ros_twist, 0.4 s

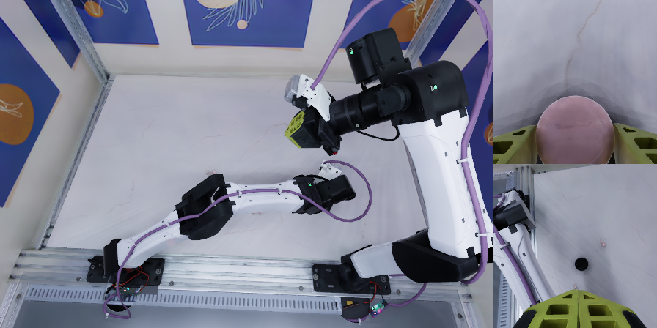R 194 -104 392, 9 76 -64, 99 -16 -5, 0. L 262 -244 14, 57 -28 -77, -47 -88 -2, 50. Camera -132 -38 836, 50 3 -86, 4 -100 -1

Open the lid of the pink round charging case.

right_twist: {linear: {x: 0.000, y: 0.000, z: 0.004}, angular: {x: 0.01, y: -0.01, z: 0.00}}
right_gripper: {position: 0.000}
left_twist: {linear: {x: -0.027, y: 0.088, z: 0.109}, angular: {x: 0.07, y: 0.11, z: -0.28}}
left_gripper: {position: 0.007}
